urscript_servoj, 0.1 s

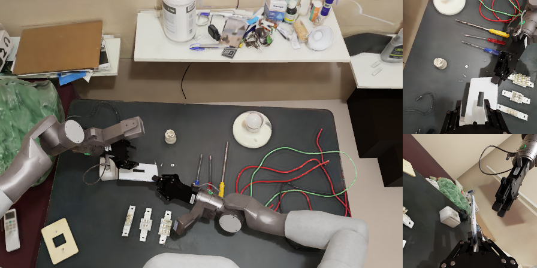R joints 49 34 -100 -89 -7 -13 -28, 390 112 124, 42 91 0, 55 -25 80, 7. L joints -102 60 110 -99 -51 33 -50, 443 170 191, 11 -50 -86, -98 -20 -1, 42. Camera 48 -16 1198, 42 -1 -91, -2 -100 0
servoj([0.8466, 0.5875, -1.7515, -1.5529, -0.1275, -0.2321, -0.4837]) # right
rq_move(230) # right
servoj([-1.7828, 1.0461, 1.9195, -1.7363, -0.8857, 0.5753, -0.8796]) # left
rq_move(101) # left

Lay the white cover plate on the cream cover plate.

servoj([0.8954, 0.5776, -1.8173, -1.5566, -0.4549, -0.0018, -0.5607]) # right
rq_move(255) # right
servoj([-1.7621, 1.0206, 1.9392, -1.6935, -0.8449, 0.4895, -0.9207]) # left
rq_move(100) # left
